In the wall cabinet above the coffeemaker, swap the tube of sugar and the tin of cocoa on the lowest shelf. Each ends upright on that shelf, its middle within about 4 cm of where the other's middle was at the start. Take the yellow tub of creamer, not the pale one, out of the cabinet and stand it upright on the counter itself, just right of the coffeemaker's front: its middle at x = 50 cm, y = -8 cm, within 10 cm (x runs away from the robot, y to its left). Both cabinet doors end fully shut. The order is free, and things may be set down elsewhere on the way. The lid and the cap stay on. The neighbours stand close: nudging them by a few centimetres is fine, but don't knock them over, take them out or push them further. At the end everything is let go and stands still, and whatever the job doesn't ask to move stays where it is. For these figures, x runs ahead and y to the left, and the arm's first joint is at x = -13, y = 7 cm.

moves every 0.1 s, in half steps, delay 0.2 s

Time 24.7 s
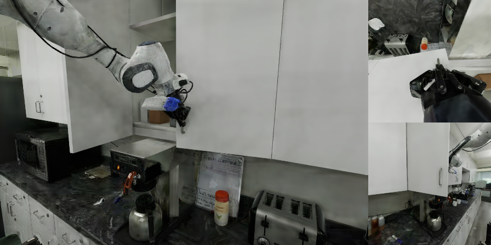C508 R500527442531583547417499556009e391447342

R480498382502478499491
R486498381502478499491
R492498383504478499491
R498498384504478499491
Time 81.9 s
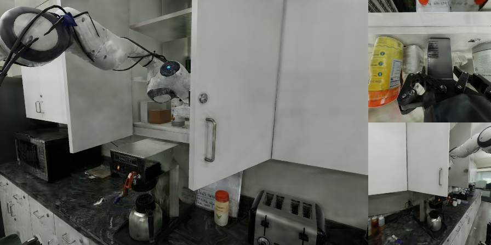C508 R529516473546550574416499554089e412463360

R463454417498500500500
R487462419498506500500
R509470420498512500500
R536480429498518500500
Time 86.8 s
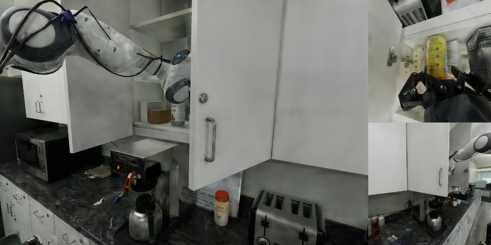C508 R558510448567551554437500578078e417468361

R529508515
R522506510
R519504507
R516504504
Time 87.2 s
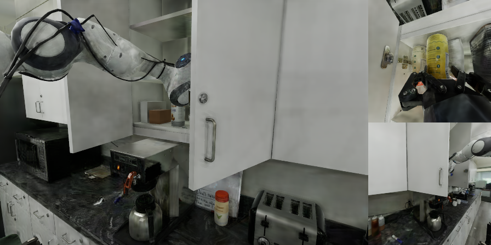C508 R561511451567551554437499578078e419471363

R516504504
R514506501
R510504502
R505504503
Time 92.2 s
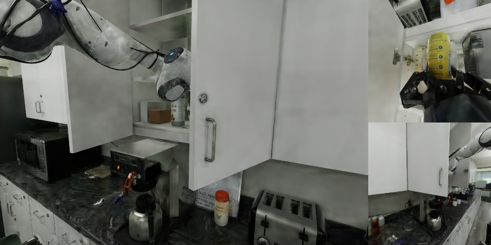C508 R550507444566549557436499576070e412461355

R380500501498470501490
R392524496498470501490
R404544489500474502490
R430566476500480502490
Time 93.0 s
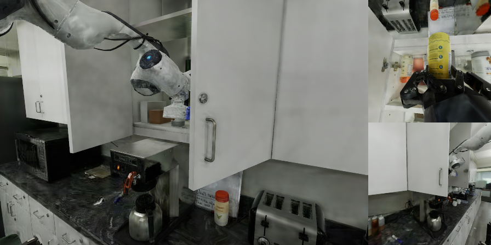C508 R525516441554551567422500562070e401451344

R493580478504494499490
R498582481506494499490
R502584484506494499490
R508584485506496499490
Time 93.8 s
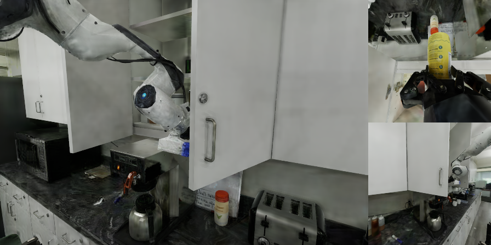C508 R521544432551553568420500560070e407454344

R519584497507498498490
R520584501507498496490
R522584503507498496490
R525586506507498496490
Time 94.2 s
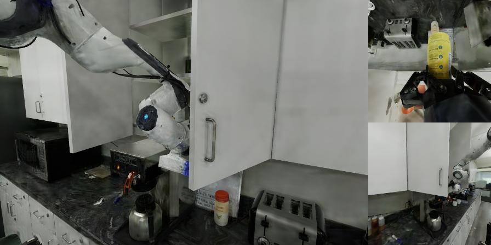C508 R522559429550553568420499560070e413457346

R529586509507498496490
R533586510507498496490
R534586513505500495490
R534586511505500495490e543556542
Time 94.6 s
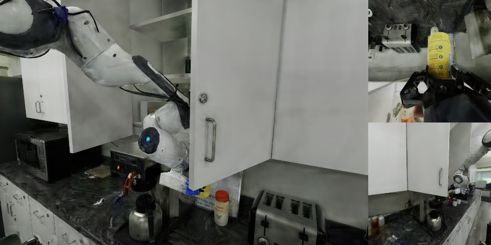C508 R522573427549553569419499558070e419462348

R530588512505498495490e538558545
R524588510505498495490
R518588509505496495490
R514588503506496493490
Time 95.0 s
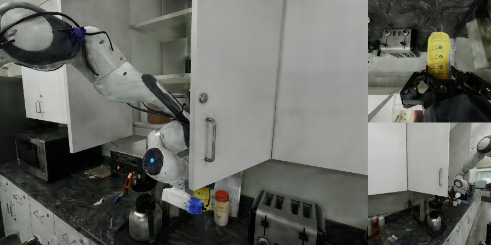C508 R524587427547553570418498557070e424469352

R511588499506496493490e527558540
R506588493506496493490e520556542
R498586493505494495490
R487584495505494495490
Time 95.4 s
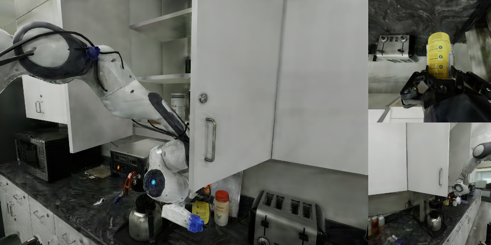C508 R522601426545553572416498554070e429476356

R481580493505492495490
R479578486506492493490e509550539
R474578481506492493490e504550544
R470578480505492495490
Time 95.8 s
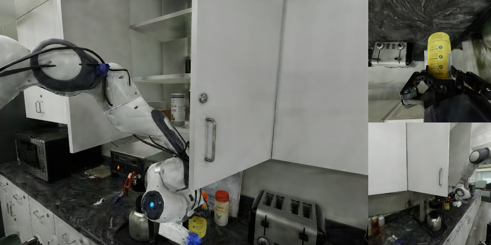C508 R518615424541553574413498550070e431483361

R465580483505492495490
R472576487505494495490e502560544
R484568488506496493490e497560547
R492556490504498493490
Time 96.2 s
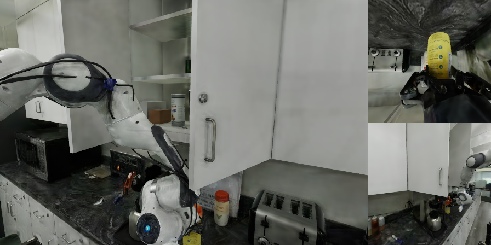C508 R512627421537553576411497545070e432490366

R499546498504498493490
R506536501506500493490
R516528502506502493490e486548542
R519522498506502493490e481546545
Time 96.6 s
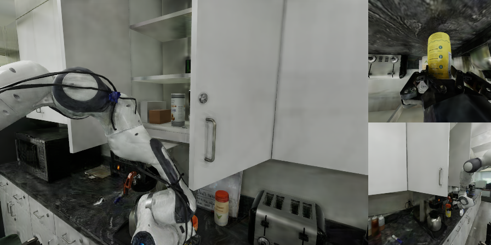C508 R508637419535553577410497543070e432497371

R518520500503502495490
R513520507
R515518508507502498490e481542534
R517518504507504498490e484544533
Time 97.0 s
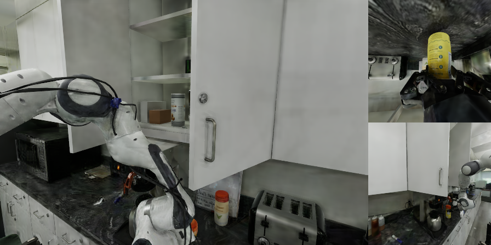C508 R508641419536553577409499543070e430501376

R518516500507504498490
R515512499507504498490
R516504502507502498490
R516500500507504498490
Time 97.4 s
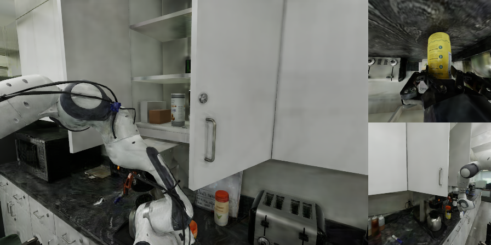C508 R508644419536553577409499542070e428505379

R517500498507504498490
R515500498506504499490
R513502499
R508500500
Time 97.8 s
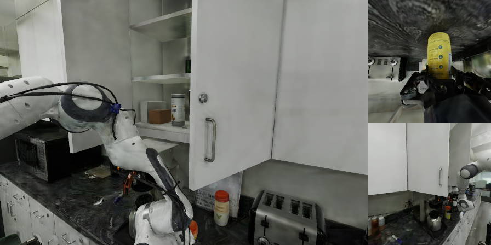C508 R509644419536552578410499543070e428506380

R504500501
hold
hold
hold
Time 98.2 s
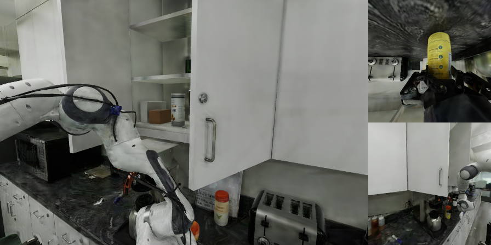C508 R511644419537550578410498544070e428507380

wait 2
R498500500500500500519
R498500500500500500519
R498500500500500500519
R497504497498500500513
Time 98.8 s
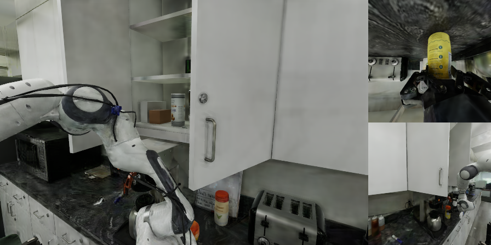C508 R511644420537550578410498544073e428507380

R495506495
R495506495
R495506495
R495506495
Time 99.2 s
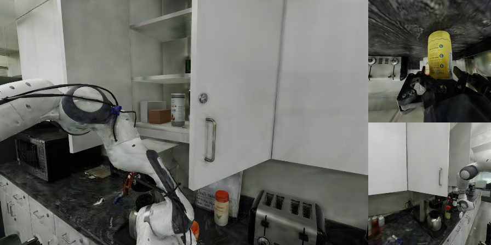C508 R511643420537549579410498544089e428507380

R495506495
R497504497
R499502498
hold
R489486477
R479470453
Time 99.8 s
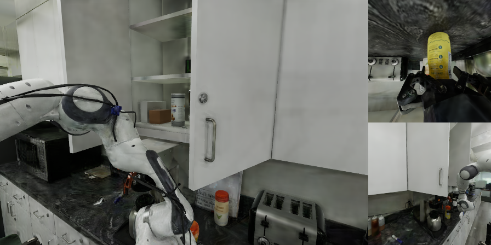C508 R510644419537550578410498544089e428507380

R470458439
R458434422e473434500
R446416408502500500500e465420500
R437414412497504505500
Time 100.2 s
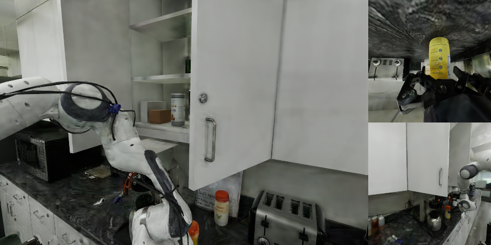C508 R509643413538551577411499545089e427505380

R432416424491510512500
R430418441487518519490
R432422448482526524490e417384496
R435424455477532527487e409384492
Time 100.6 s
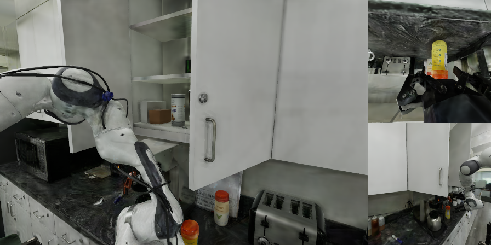C508 R503635399541555572413501549088e422496381

R436426457476534529495
R442422453476532529487
R448414444479528528492
R462402427484516523485
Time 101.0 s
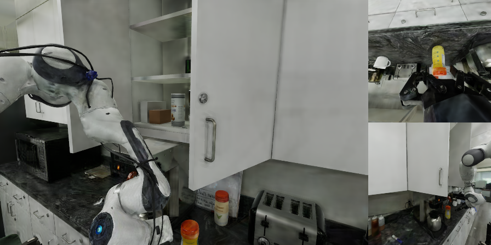C508 R495627390544570556422499562073e411482381

R475390418491504518492
R489382413501490511487
R497378411509478506493
R505378415518468502488
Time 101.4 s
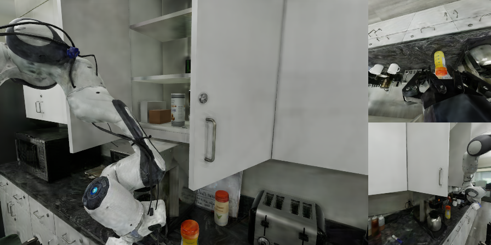C508 R490617380540580544427499568056e404470374

R509378420524460502493
R512378425529454499489
R514380427530450497494
R515384430528448495489
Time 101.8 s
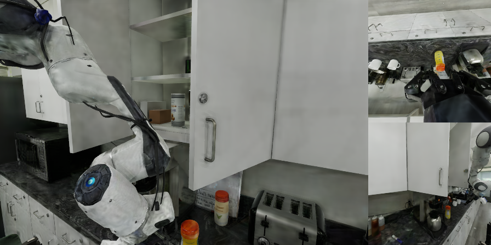C508 R492602365531580552417496555042e405459358

R519386431526448494494
R524388428524446494489
R525392424520446493494
R526396418518444494488
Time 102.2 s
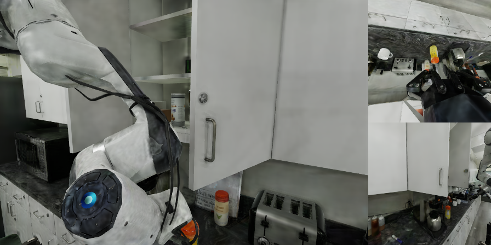C508 R494587353517572568406492533030e407454344

R525404414516444496492
R525408407513442497487
R525414405513442499493e592554463
R530406413508442500484e589556456
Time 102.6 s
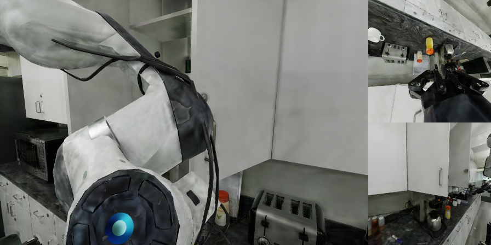C508 R498570343503562579400495507017e413455337

R535396418506444501489
R543380441500452502492
R549372461494460501500
R551370492487474503500
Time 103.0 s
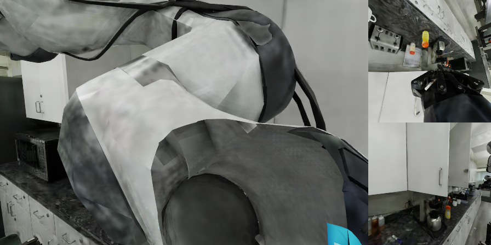C508 R503554332486556582401500483000e422460331

R550368514481486503500e500498482
R550370533478496507500e486488488
R547366544476502506500
R544360548476508504500
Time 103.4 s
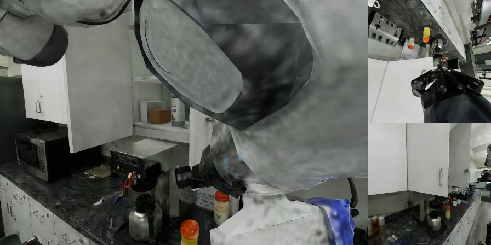C508 R512534332479559578404503473000e424461329

R544360548475510502500
R546362548473512502500
R550366549473512502500
R540378555473514502500
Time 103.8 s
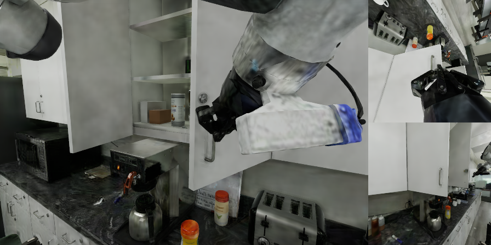C508 R520514341482565574403502475000e421459329

R530388563475514502500
R496426565481512503500
R468460564487510503500
R452488552489508503500
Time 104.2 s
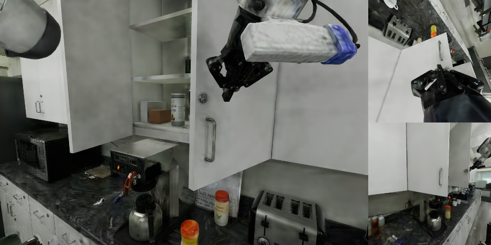C508 R525495352487572568402501480000e419458331

R438500553493510504500
R429502555497512505500e396444472
R422502557499512506500e391444459
R415498568502510507500
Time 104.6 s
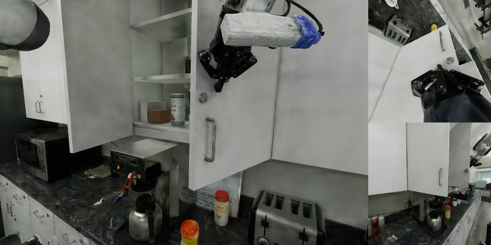C508 R522492362490576564401502483000e412454333

R413496575502510507500
R417498576501510504500
R424500576499512504500
R430500575499512504500
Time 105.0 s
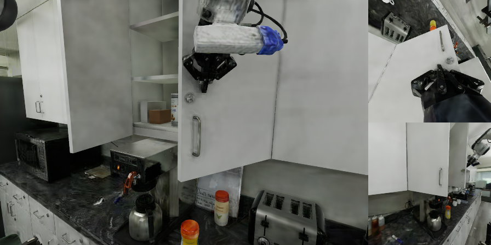C508 R514492373492575565401501487000e400448329

R437500573497512503500
R445502573497512503500
R451502574498512501500
R458502572496512501500
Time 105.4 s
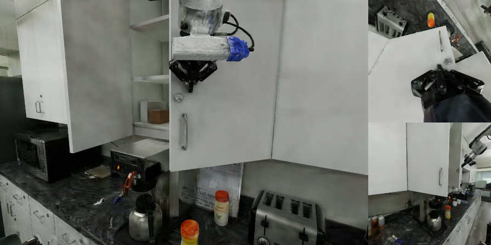C508 R506491387494574566400500491000e391445325

R463502573496512501500
R469502575496512501500
R475500574494512501500
R481502576494512501500
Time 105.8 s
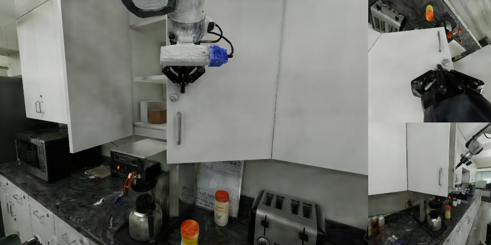C508 R500492401497574567400500496000e387444323

R489500578494512501500
R493502577494512501500
R503504579494512501500
R511506581494512501500
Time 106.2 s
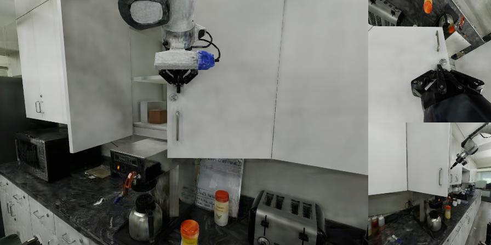C508 R497491415499574568400499499000e386444325

R520506585494514501500
R529502590494514501500
R537498594494514501500
R541496594496512501500
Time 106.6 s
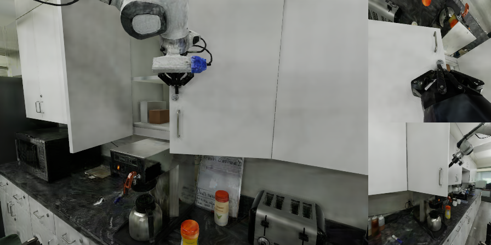C508 R495492428502574567400499504000e387444329

R547496594496512501500
R549496594498512501500
R552496589498512501500
R552496583498512501500
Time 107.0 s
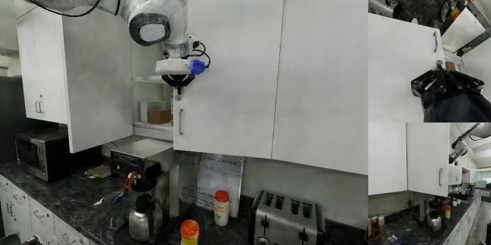C508 R498492441505575566400499508000e391446337

R544496562498510500500
R542496554498508500500
R538494546498508500500
R535492544500508502500
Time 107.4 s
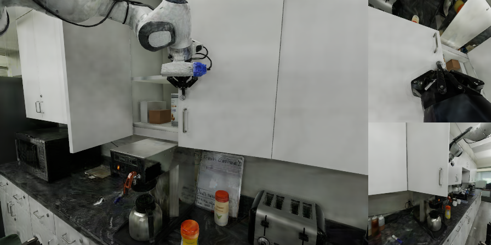C508 R502493452507575566401499511000e396450345

R530492536500506502500
R527494531
R526496527
R525496525
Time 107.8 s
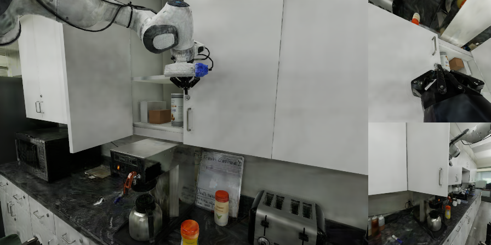C508 R505492457508575566401500513000e398452350

R523498522497504503500
R524498520497504503500
R522498518
R519498513
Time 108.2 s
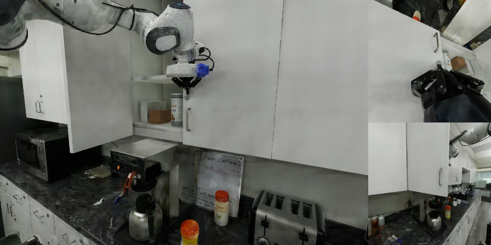C508 R507492460509575566401500514000e400454352

R517498508
R514498503
R514498503
R514498503
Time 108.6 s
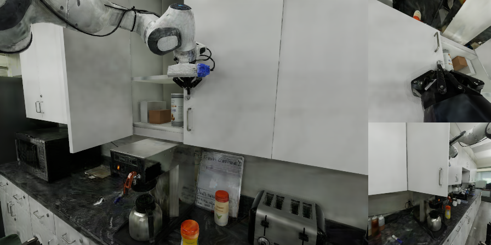C508 R507492462510575565401500514000e401455354

R514498503
R514498503
R513498505
R511498507
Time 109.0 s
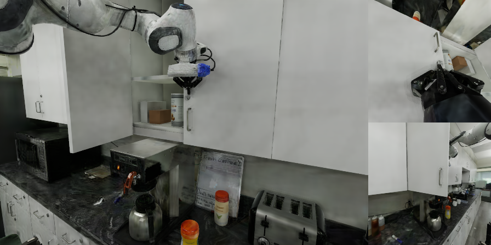C508 R508492462509576565401499514000e402455354

R511498507
R511498507
R511498507
R511500507
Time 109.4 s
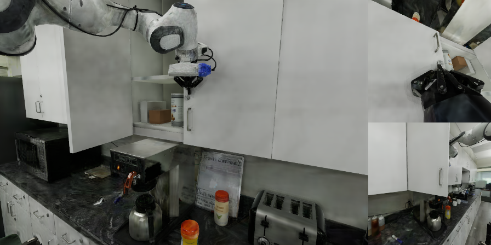C508 R508492461508576564401498514000e403456355

R511500507
R511500507
R511500507
R511500507
R494490484496512499500
R477482459491522502500
R464476444487526503500
R443472424483528504500
R427470410480528507500
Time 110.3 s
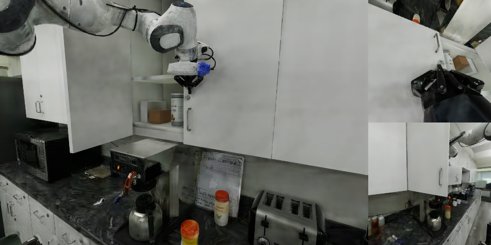C508 R509491460510577562402497520000e402455354

R421474402482528508500
R416478397481528510500
R411486392481528512500
R411490392480526514500
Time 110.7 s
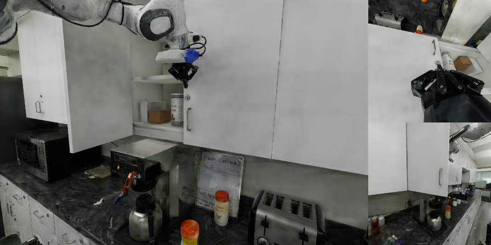C508 R503485452518583553407497536000e396450348

R409492395480526514500
R406492396481526512500
R407492401481524512500
R401492408481522510500
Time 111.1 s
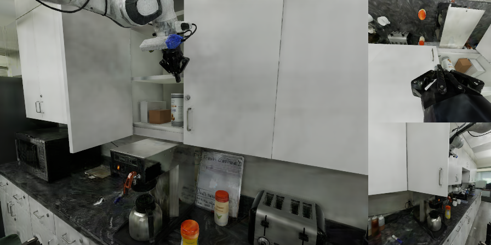C508 R495480440521588542414496550000e389446339

R398492413483520510500
R399494417484518508500
R394494422486514507500
R393496426486514507500
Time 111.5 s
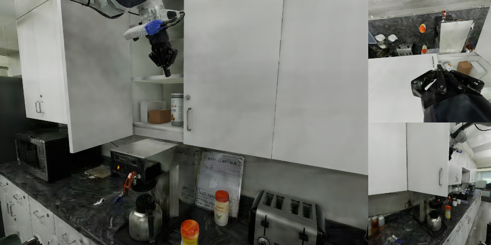C508 R485475430522592533421497562000e384444330

R392498428486512505500
R391498434489508503500
R389500440491506502500
R391502442491504502500
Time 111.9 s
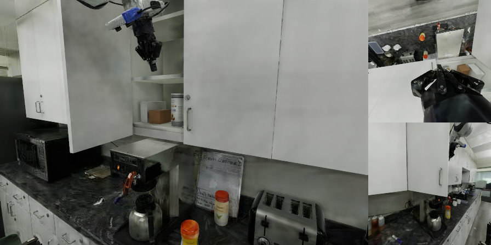C508 R472471423521594526427497568000e379443322

R388502445492504500500
R389504448494502501500
R393504449494502499500
R393504449494500499500
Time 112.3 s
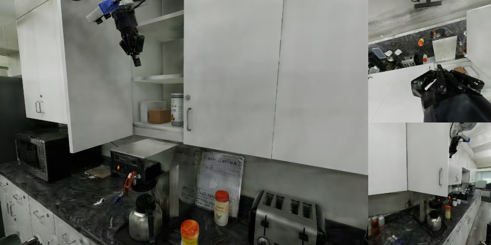C508 R458468419519595524429497571000e375443315

R394506447495500497500
R398506448493500496500
R398506448493502496500
R399506448493502496500
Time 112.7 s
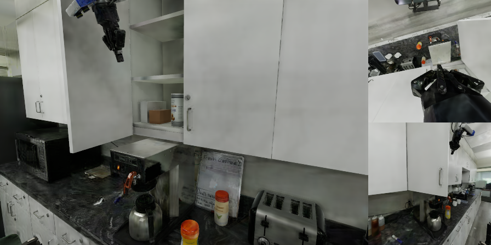C508 R443465416519595523430496572000e370444308

R403506449495502497500
R403506449495502497500
R403506449495502497500
R403506451494502499500
